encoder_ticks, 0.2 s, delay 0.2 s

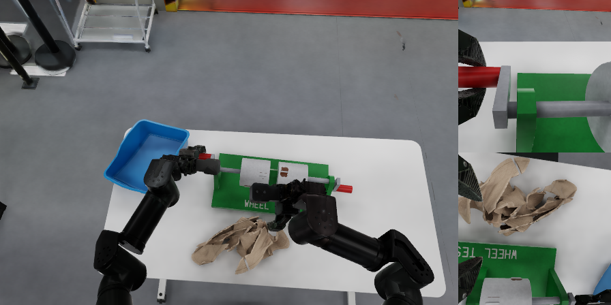R joints -59 -40 59 -122 17 72 87, 444 -97 211, 10 32 -94, 99 -4 9, 75. L joints -59 19 -56 -52 -28 9 -48, 702 122 82, 51 -28 -81, -82 11 -56, 27. Camera 79 2 1354, 45 2 -89, -1 -100 -2
1380,1587,2716,657,2241,2872,3032,75,1375,2262,1410,1453,1729,2151,1506,27

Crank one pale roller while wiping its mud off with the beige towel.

1349,1624,2775,707,2236,2825,3054,75,1375,2263,1409,1454,1730,2153,1500,0
